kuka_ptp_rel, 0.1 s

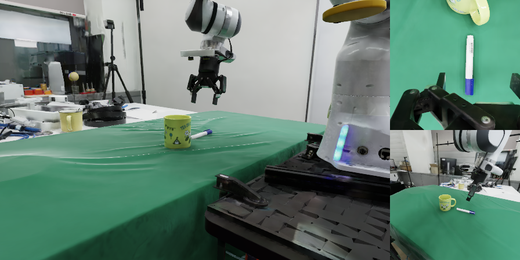R joints -7 17 -8 -129 23 137 50, 504 -95 123, -3 26 -96, 99 12 0, 84. Camera -111 648 236, 65 -73 -21, -75 -66 1

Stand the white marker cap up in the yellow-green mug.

PTP_REL {A1 -0.62, A2 1.56, A3 0.02, A4 0.66, A5 0.65, A6 0.67, A7 -0.87}
GRIP(75.5)
